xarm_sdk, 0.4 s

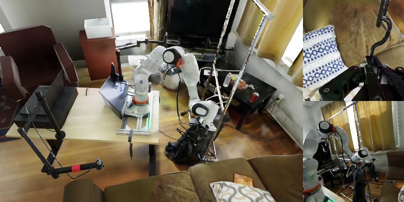R 410 -366 378, -31 -47 -83, 28 78 -55, 6. Camera 138 -1131 1560, -4 72 -70, 100 5 0
arm.set_servo_cartesian([410.2, -365.9, 377.8, -146.1, -6.2, 156.0])
arm.set_gripper_position(58)

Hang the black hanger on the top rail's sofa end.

arm.set_servo_cartesian([429.6, -269.6, 472.5, -133.7, -7.5, 168.0])
arm.set_gripper_position(2)
